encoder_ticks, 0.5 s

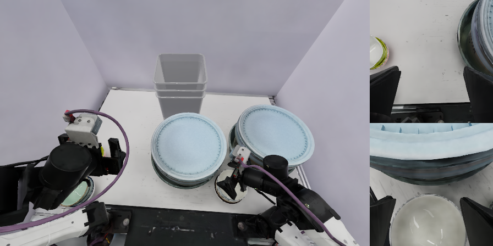R joints 26 32 28 -32 -26 -13, 160 -152 152, 47 72 -52, 82 -57 -6, 85. L joints -57 44 69 -71 -43 -36, 168 231 299, 85 -5 -53, -6 -100 0, 84. Camera -12 0 711, 58 1 -81, 3 -100 1
2346,2408,2370,1686,1750,1900,85,1399,2551,2835,1240,1560,1642,84

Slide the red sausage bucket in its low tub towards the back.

2341,2404,2380,1740,1735,1890,85,1396,2553,2834,1242,1563,1643,85
